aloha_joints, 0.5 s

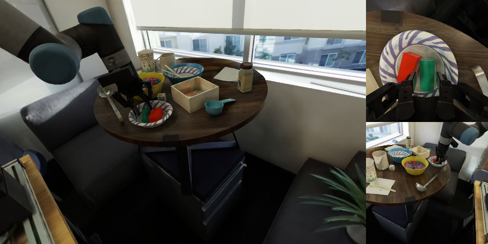R joints -205 -76 130 -155 -97 107, 477 -108 47, 11 -19 -98, -73 65 -21, 36. Camera 220 -591 361, 53 60 -60, 68 -72 -11
[-3.575, -1.318, 2.265, -2.702, -1.698, 1.867, 0.42]

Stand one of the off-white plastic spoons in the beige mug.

[-3.566, -1.398, 2.245, -2.604, -1.701, 1.873, 0.42]
